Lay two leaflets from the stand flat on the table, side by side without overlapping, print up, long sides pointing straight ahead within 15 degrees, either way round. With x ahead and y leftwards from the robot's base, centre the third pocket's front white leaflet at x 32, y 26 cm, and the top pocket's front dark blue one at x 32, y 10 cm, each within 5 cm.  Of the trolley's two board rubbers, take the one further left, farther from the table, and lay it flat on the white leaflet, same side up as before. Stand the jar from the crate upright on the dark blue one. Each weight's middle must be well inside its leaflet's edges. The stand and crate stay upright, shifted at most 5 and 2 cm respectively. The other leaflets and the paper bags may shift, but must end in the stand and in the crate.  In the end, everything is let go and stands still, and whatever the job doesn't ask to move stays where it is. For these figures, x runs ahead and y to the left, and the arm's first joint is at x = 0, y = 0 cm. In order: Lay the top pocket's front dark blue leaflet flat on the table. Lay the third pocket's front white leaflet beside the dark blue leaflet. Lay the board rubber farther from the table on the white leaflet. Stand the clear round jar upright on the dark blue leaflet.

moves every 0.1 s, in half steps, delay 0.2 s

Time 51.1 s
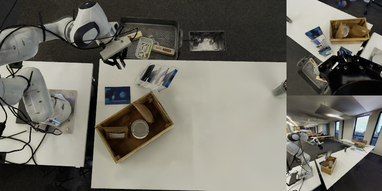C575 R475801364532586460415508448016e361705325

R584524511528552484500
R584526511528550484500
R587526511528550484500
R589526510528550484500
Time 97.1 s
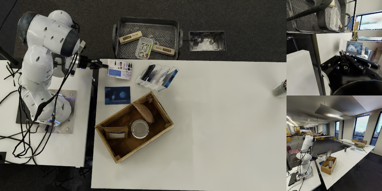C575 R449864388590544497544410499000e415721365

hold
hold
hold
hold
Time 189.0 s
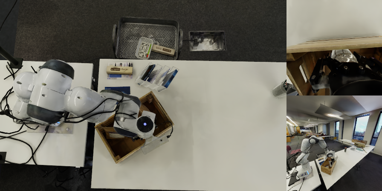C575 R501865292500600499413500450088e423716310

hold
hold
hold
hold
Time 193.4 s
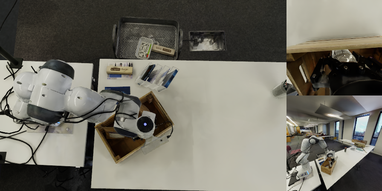C575 R501865292499600499413499450082e423716310

R500472500
R500464500
R500458500
R500458500
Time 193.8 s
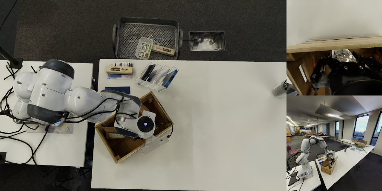C575 R500865292499600500414499450082e423716310

R499460498
R499460498
R498460497
R498460497
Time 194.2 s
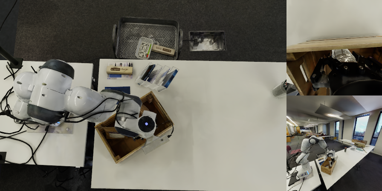C575 R501864293498600500414498449081e423716310

R498462497
R499464498
R497472500
R493484500
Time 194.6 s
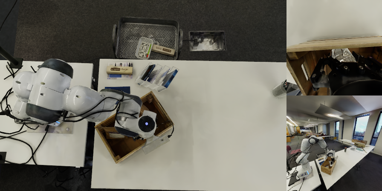C575 R501862292498600499414498450081e422715311

R491496502
R493504500
R496506498
R503506498
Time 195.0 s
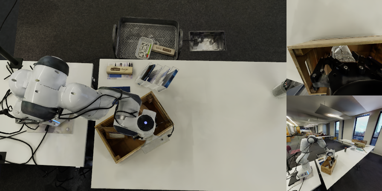C575 R501859293499600499414499450080e419713312

R506504498
R507504500
R507504500
R507504500
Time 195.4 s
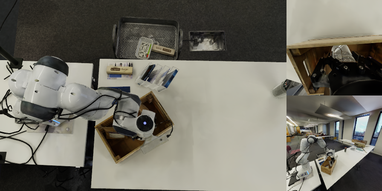C575 R500859292499600499413499450079e419713312

R507504500
R508504497
R506504498
R506504498
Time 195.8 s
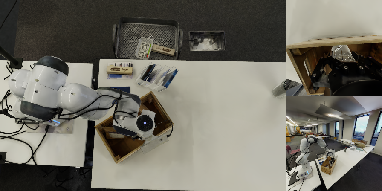C575 R500859293499600499413499450079e419713312

R504504499
R504504499
R504504499
R503502498
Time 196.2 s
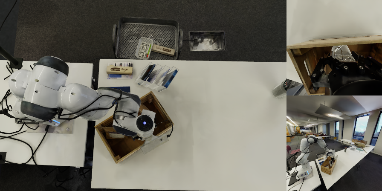C575 R500859292500600499413499450079e419713312

hold
hold
hold
hold
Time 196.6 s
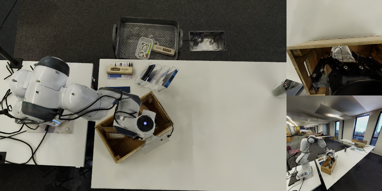C575 R501860292500600500413499450079e419714312

hold
hold
hold
hold
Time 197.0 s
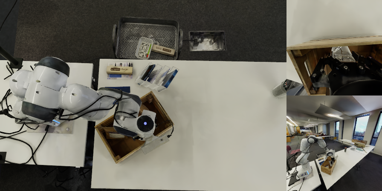C575 R501860292500600499413499450079e419714312

hold
hold
hold
hold
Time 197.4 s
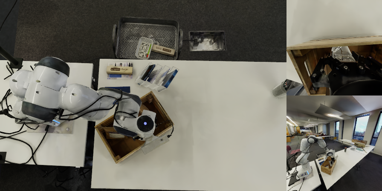C575 R501860292500600499413499450079e419714312

hold
hold
hold
hold
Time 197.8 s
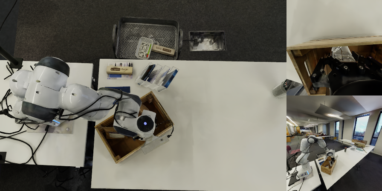C575 R501860292500600499413499450079e419714312

hold
hold
hold
hold
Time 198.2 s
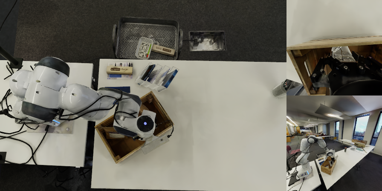C575 R501860292500600499413499450079e419714312

hold
hold
hold
hold
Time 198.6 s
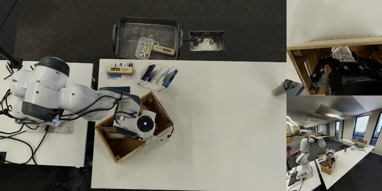C575 R501860292500600499413499450079e419714312

hold
hold
hold
hold
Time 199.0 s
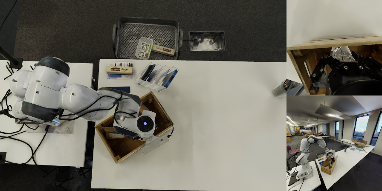C575 R501860292500600499413499450079e419714312

hold
hold
hold
hold
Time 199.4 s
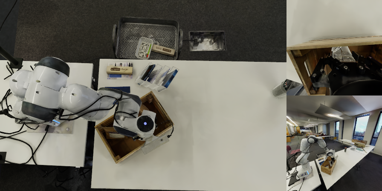C575 R501860292500600499413499450079e419714312

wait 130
R495498509
R491496517
R487498523
R484498525
R488504517507502502490
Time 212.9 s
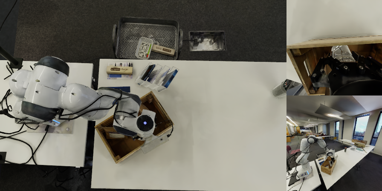C575 R500859293499600499414499450079e419713312

R493506508514502505490
R502510499520502510490
R505514494527502512490
R511514494523500510490
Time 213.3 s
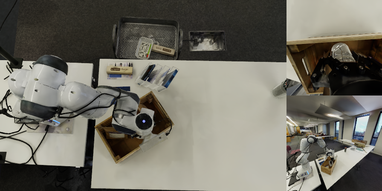C575 R498860295498600501413499450079e418713313

R519520495526500510490
R521524501527498512490
R521524504527498512490
R522524503529498511490
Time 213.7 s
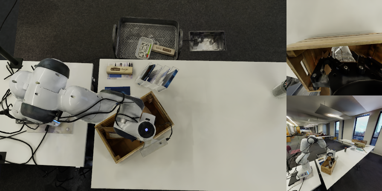C575 R497860292493600508413498451079e419714310

R522526503531498511490
R520522507529500511490
R520520510523500507490
R518516514518500504490
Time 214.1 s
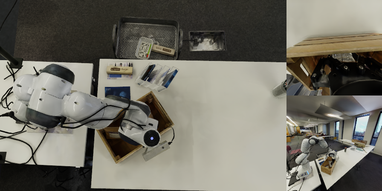C575 R498862290488598515413497450079e423717307

R516514518516498501490
R515512519516498501490
R512512519516500501490
R510512513513500500490
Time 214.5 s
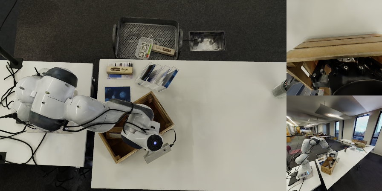C575 R499862290486597519413497450079e425719304

R506510505508500501490
R502506503
R500504503
hold
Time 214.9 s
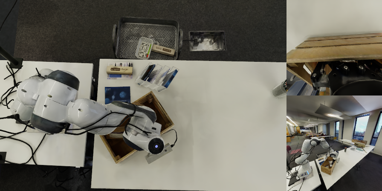C575 R500863292486596524413500450079e426720303

hold
hold
hold
hold
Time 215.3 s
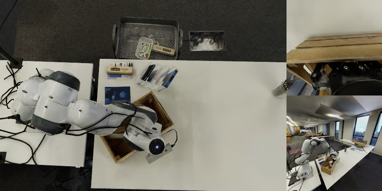C575 R500864292486596525413500450079e426721302

hold
hold
hold
hold
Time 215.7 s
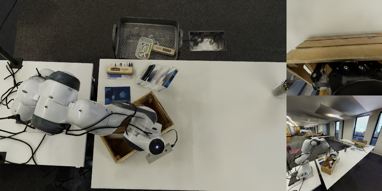C575 R500864292486596525413500450079e426721302

hold
hold
hold
hold
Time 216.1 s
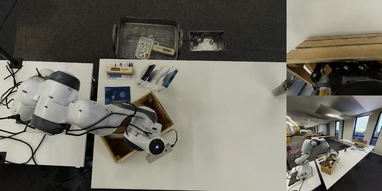C575 R500864292486596525413500450079e426721302

hold
hold
hold
hold
